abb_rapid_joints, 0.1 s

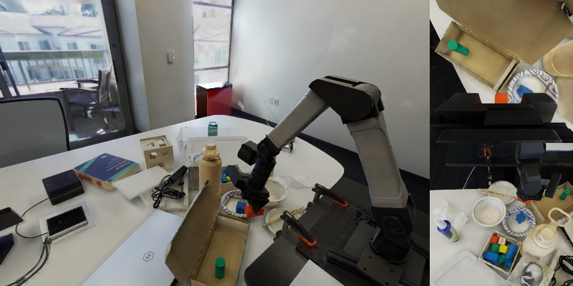R joints 4 122 63 -23 -20 -56, 344 46 91, 10 34 -93, 88 -46 -7, 27. Camera 45 524 637, 65 -60 -47, -67 -74 3
MoveAbsJ [3.9,122.2,62.9,-23.1,-19.7,-56.4], vmax, fine, tool0;
g_MoveTo 26.9;

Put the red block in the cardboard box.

MoveAbsJ [10.3,117.9,59.7,-15.1,-15.1,-38.6], vmax, fine, tool0;
g_MoveTo 21.4;
